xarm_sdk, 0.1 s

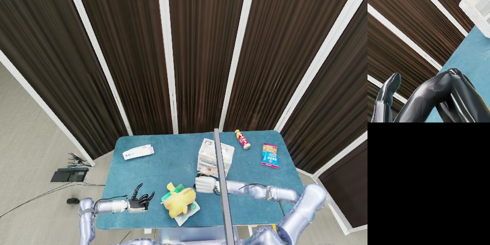R 335 -23 272, 34 2 -94, -7 100 0, 28, tips -15 94 110, -32 120 137, -33 83 83, -47 78 71, -63 78 62. L 317 281 255, 93 -38 -2, -27 -62 -74, 83, tips 18 77 131, 28 145 138, 35 82 82, 45 77 65, 61 80 55. Camera -57 69 1289, 63 -1 -78, -4 -100 -3
right.set_servo_cartesian([335.2, -23.0, 272.4, -179.8, 19.7, -175.8])
right.set_gripper_position(247)
right.move_thumb(-15.2, 94.1, 110.2)
right.move_index(-31.7, 120.1, 136.5)
right.move_middle(-33.3, 83.0, 83.1)
right.move_ring(-46.6, 77.7, 70.8)
right.move_little(-62.7, 78.4, 62.1)
left.set_servo_cartesian([316.7, 281.3, 254.9, -91.9, -42.1, -110.8])
left.set_gripper_position(740)
left.move_thumb(17.8, 77.0, 131.2)
left.move_index(28.4, 145.0, 138.4)
left.move_middle(34.7, 82.0, 81.7)
left.move_ring(45.2, 77.1, 65.1)
left.move_little(60.7, 80.5, 54.5)

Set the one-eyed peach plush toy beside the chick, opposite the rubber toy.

right.set_servo_cartesian([311.6, -14.7, 257.8, -179.8, 19.8, -172.9])
right.set_gripper_position(208)
right.move_thumb(-15.2, 94.1, 110.3)
right.move_index(-31.7, 120.5, 136.7)
left.set_servo_cartesian([316.7, 281.1, 255.0, -91.9, -42.1, -110.9])
left.set_gripper_position(723)
left.move_thumb(17.9, 76.7, 131.4)
left.move_index(28.2, 145.8, 138.3)
